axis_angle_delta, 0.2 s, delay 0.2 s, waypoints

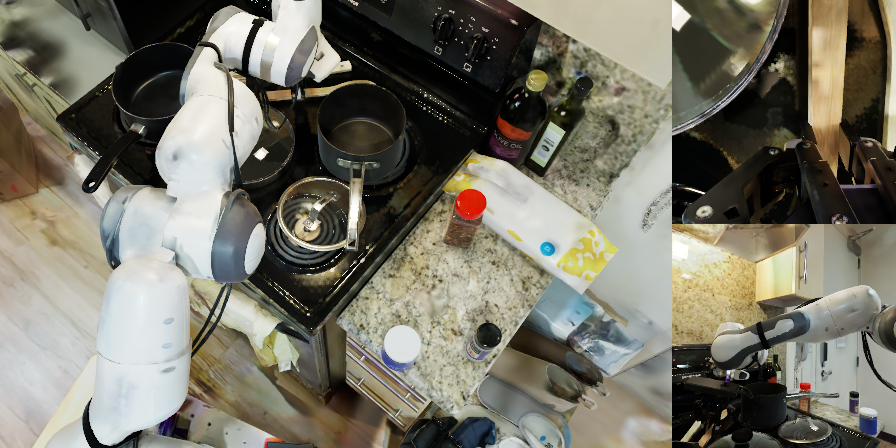R 789 155 10, 12 14 -98, 87 47 17, 22. Camera 77 -267 1003, 40 19 -89, 40 -92 -1

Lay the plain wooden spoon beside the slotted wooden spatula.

position: 0.0 0.0 -0.4; rotation: -0.03 -0.32 0.95 0.8; gripper: 4.2
